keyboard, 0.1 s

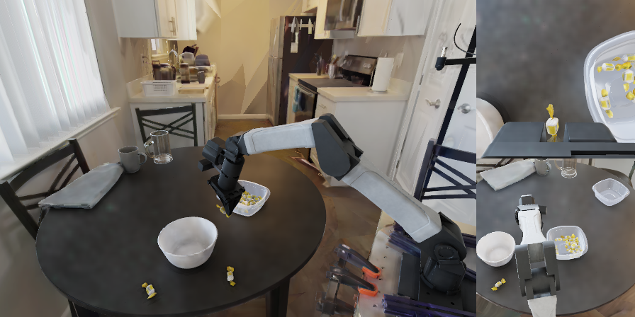R -30 488 675, -25 94 24, 73 2 68, 1. Camera 560, 0 41 91, 100 0 0

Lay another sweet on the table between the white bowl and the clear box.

> a1 f6 s1 l1 x1
